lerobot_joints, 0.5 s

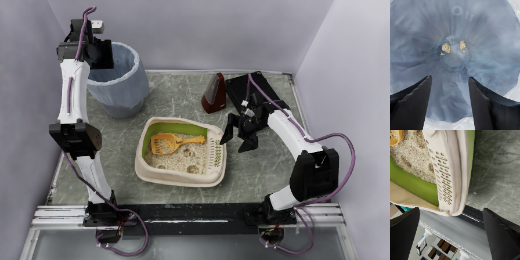R joints 11 86 68 -61 -30 22, 236 -158 146, 5 52 -85, -10 -85 -52, 87. L joints 3 118 138 -63 0 0, 507 340 300, 73 5 -68, 7 -100 -1, 54. Camera -177 8 946, 52 -3 -86, -1 -100 2
{"right_j1.pos": 11.5, "right_j2.pos": 86.2, "right_j3.pos": 67.6, "right_j4.pos": -60.5, "right_j5.pos": -30.2, "right_j6.pos": 21.8, "right_grip.pos": 99, "left_j1.pos": 3.5, "left_j2.pos": 118.0, "left_j3.pos": 137.5, "left_j4.pos": -62.9, "left_j5.pos": -0.4, "left_j6.pos": 0.3, "left_grip.pos": 62}

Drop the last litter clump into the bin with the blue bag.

{"right_j1.pos": 11.2, "right_j2.pos": 85.0, "right_j3.pos": 69.0, "right_j4.pos": -64.7, "right_j5.pos": -30.6, "right_j6.pos": 19.8, "right_grip.pos": 100, "left_j1.pos": 3.5, "left_j2.pos": 111.8, "left_j3.pos": 135.2, "left_j4.pos": -66.2, "left_j5.pos": -0.4, "left_j6.pos": 0.3, "left_grip.pos": 63}
